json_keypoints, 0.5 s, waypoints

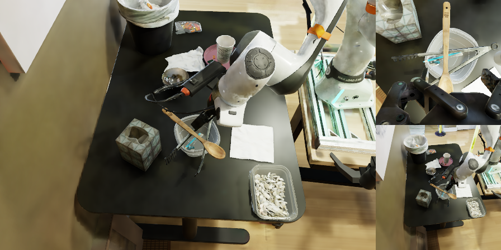R 500 305 236, 32 -24 -92, -61 -79 0, 89. Camera 493 859 964, 6 -58 -81, -99 -12 1
{"arm": {"points": [462.0, 333.4, 346.0, 533.2, 348.1, 236.0, 466.9, 261.3, 235.7]}}

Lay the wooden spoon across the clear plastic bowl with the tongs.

{"arm": {"points": [464.7, 335.9, 345.6, 536.0, 351.4, 235.8, 469.8, 264.6, 234.8]}}
